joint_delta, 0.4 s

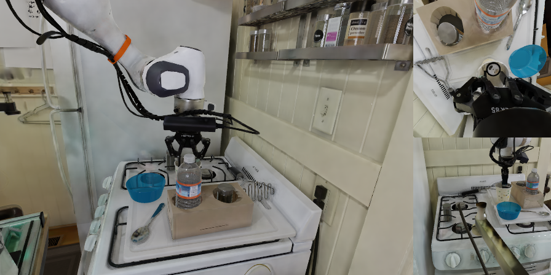R joints 22 2 -16 -130 2 132 -59, 518 59 171, 0 0 -100, -89 45 0, 41. Camera 258 -543 492, 45 83 -32, 89 -46 6

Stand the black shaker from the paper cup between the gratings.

R494502495496501504493501
